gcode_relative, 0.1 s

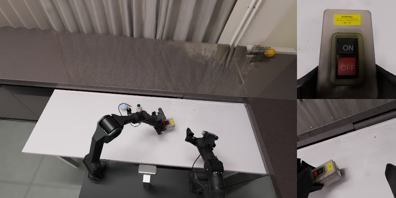R 202 -251 214, 90 14 -42, -1 -94 -33, 94. L 306 -80 47, 20 -61 -77, -95 -32 1, 61. Camera -164 -8 1015, 57 4 -82, 9 -100 2

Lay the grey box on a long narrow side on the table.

T1 G91 G1 X13.8 Y17.1 Z8.9 A3.9 B5.6 C0.8 S90.2
T2 G91 G1 X-1.7 Y9.7 Z5.5 A-2.4 B4.7 C3.2 S19.6
